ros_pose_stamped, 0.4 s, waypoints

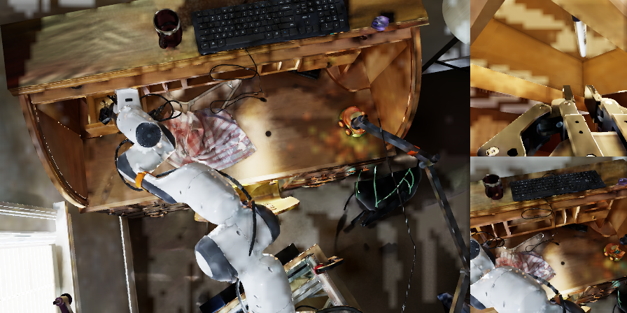R 898 76 248, 76 19 -62, -30 95 -7, 20. Camera 291 -42 1385, 19 -12 -98, -54 -84 0
pose: {position: {x: 0.8980, y: 0.0755, z: 0.2483}, orientation: {x: -0.152, y: 0.888, z: 0.035, w: 0.432}}
gripper: {position: 0.0197}

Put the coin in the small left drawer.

pose: {position: {x: 0.8176, y: 0.0449, z: 0.2873}, orientation: {x: 0.104, y: 0.910, z: 0.031, w: 0.400}}
gripper: {position: 0.0194}
